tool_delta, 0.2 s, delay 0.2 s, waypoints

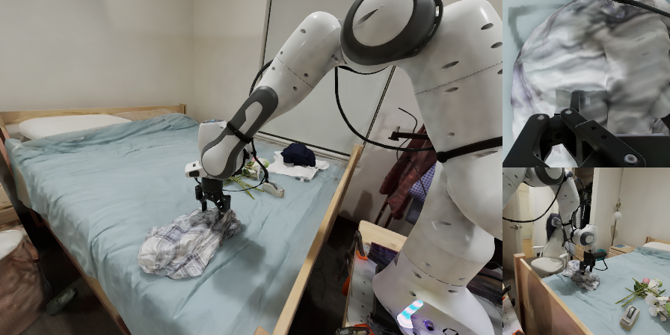R -100 461 561, 1 100 0, 87 -1 -49, 75. Camera 537, 4 42 91, 100 -10 0

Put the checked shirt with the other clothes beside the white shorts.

R499498520502500501439
